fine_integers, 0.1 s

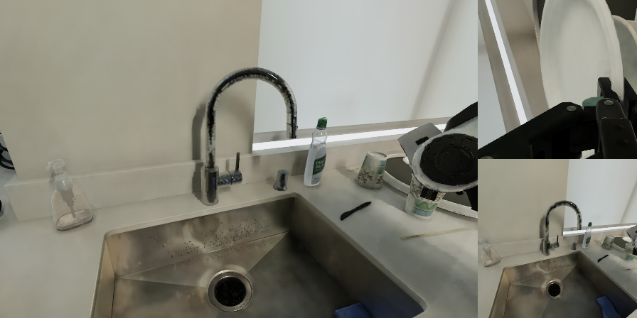R 416 -109 147, 39 -83 -39, -18 35 -92, 6. Camera 131 552 392, 84 -37 -39, -39 -92 4
41613,-10881,14740,-5535,23799,-15798,639

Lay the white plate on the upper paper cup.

41833,-10533,13760,-5203,23655,-16009,3
